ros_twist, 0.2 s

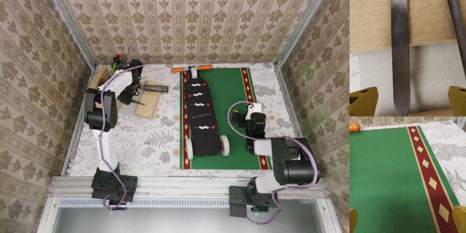R 377 -287 82, 90 -2 -43, -2 -100 -1, 93. L 439 326 79, 18 38 -91, 97 -23 10, 69. Camera -149 -9 938, 48 7 -87, 10 -99 -3

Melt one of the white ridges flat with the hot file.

right_twist: {linear: {x: 0.000, y: 0.000, z: 0.000}, angular: {x: 0.00, y: 0.00, z: 0.00}}
right_gripper: {position: 0.093}
left_twist: {linear: {x: -0.005, y: -0.002, z: -0.008}, angular: {x: 0.00, y: 0.02, z: 0.00}}
left_gripper: {position: 0.068}
